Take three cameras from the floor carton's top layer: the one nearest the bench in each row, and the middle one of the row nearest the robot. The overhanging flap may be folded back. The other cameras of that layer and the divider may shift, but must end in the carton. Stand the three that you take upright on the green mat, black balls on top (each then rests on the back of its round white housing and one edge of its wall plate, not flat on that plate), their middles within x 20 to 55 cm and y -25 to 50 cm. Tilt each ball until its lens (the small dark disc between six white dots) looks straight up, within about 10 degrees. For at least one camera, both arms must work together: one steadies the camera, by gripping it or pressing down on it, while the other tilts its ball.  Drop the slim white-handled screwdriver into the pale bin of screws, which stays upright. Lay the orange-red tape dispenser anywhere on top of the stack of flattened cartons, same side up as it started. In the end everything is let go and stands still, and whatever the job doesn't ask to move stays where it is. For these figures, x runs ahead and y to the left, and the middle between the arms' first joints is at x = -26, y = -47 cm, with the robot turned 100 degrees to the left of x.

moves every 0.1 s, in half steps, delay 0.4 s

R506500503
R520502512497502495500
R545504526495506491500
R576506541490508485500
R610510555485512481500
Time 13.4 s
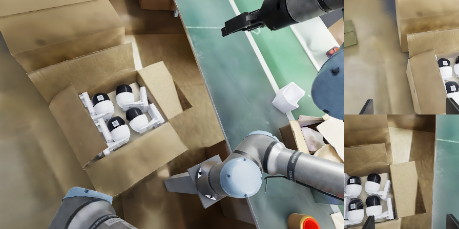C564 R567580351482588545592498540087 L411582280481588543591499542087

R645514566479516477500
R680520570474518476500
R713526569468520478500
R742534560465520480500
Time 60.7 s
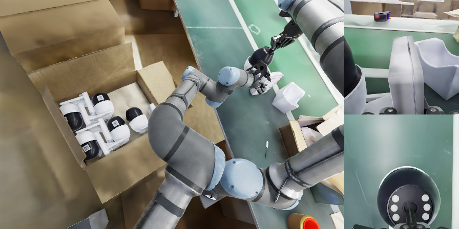C564 R660637401499600500597501524000 L665661372590537524528493404026

R502464499 L488510499498500501516
R502468499 L478504496498500501516
R502472499 L469500493498500501515
R500476500 L466484491
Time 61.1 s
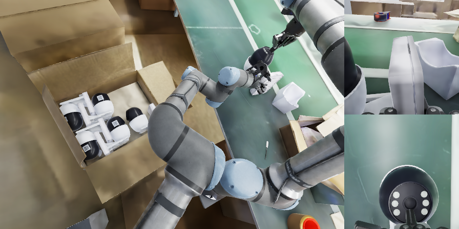C564 R660633401499600500597501524000 L665661372590536524528493404026

R500478500 L466478491
R500482500 L469480492
R500482500 L471480493
R500484500 L473480492
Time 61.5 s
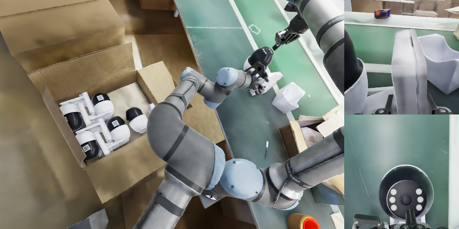C564 R660630401499600500597501524000 L662663372590537523528492404042

R500486500 L476482492
R502486499 L478482493
R502488499 L481484494
R502490499 L484486495
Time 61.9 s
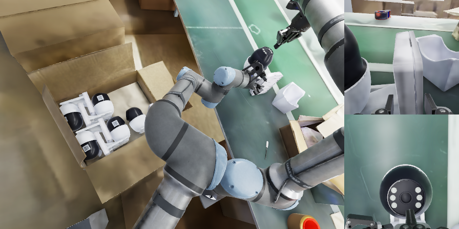C564 R660628401499600500597501524000 L658661371590537523528492404042

R501490497 L485486497
R499490498 L485488497
R499492498 L486488496
R500492500 L487488498
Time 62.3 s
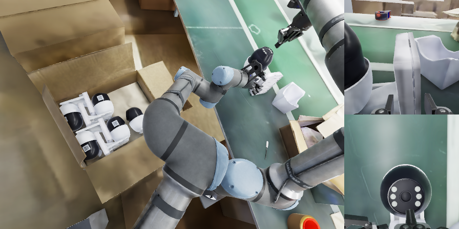C564 R660627401499600500597501524000 L656660370590537523528492404042

R500492500 L489488497
R500492500 L489490497
R500494500 L492490497
R500494500 L492490497
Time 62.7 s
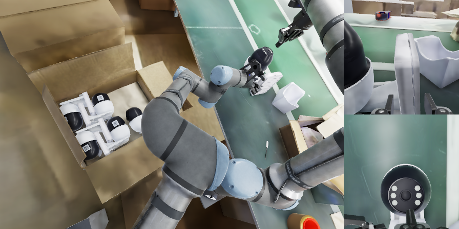C564 R660626401499600500597501524000 L654659370590537523528492404042

R500494500 L492490497
R500494500 L492490497
R500494500 L492490497
R500494500 L492490497
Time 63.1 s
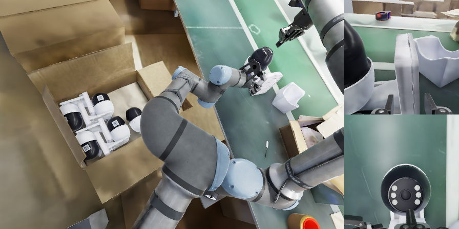C564 R660626401499600500597501524000 L653659369590537523528492404042

R500496500 L492490497
R500496500 L492490497
L492490497
R500498500 L492492497
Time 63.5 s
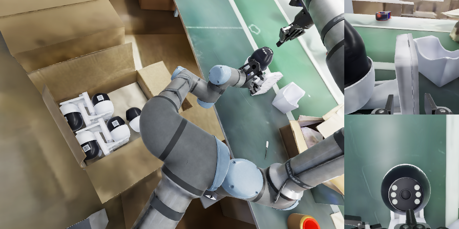C564 R660625401500600500597501524000 L652658369590537523528492404042

L495492498
L497492499
L497492499
L500494500
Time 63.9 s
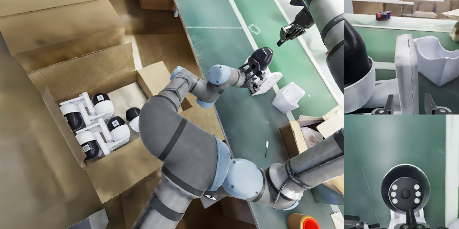C564 R660624401500600500597501524000 L651658369590537523528492404042

L500494500
hold
hold
hold
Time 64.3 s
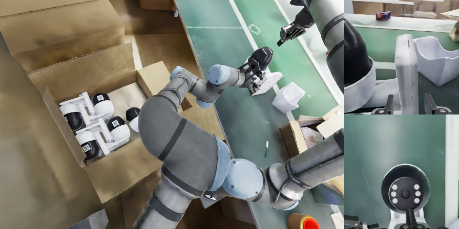C564 R660624401500600500597501524000 L651657369590537523528492404042

hold
hold
L487504509492496502500
L453512536475482509500
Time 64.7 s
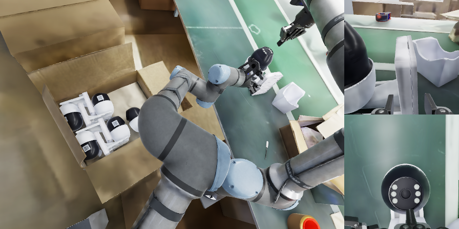C564 R660624401500600500597500524000 L650657369590537523528491405042

L399524567449464515500
L334542592423442525500
L271556598399422531500
L305550576416434526500
L269558556407422529500
L248560529406416532500
L295548515425432526500
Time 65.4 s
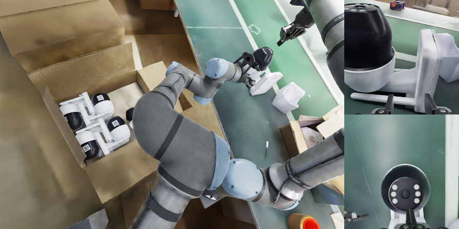C564 R660624401500600500597501524000 L637660377583549527545473415042

L284548494424430527500
L298544477432436525500
L329536472443446521500
L378526474458462515500
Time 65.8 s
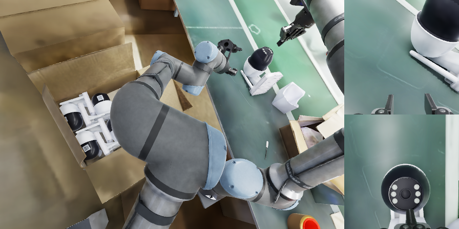C564 R660624401500600500597501524000 L606667385564572528574452453042

L424516481476476510500
L460510489487488505500
L481506494495494503500
L489504497
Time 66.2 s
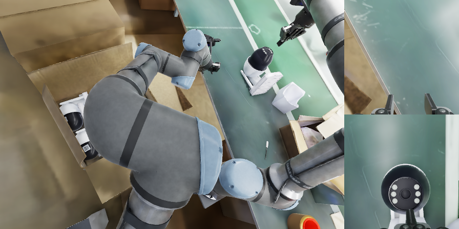C564 R660624401500600500597501524000 L587671382552582523585451482042

L495504498
L497502499
hold
hold
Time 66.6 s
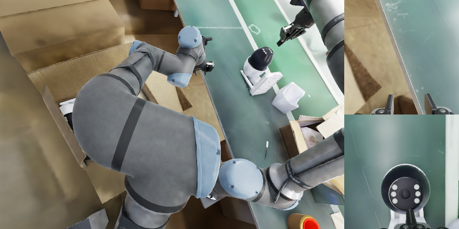C564 R660624401500600500597501524000 L583672381549585521587452489042

hold
hold
L484538499490494503500
L435634493464476512500
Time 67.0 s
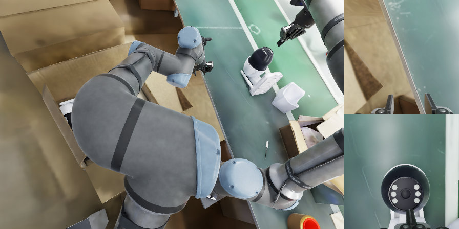C564 R660624401500600500597501524000 L582672381549585521587453489042

L370760471431452527500
L379744471434454526500
L402692473449464520500
L367746441433454531500
L396690449448464525500
L350758407427450536500
L379702421443460530500
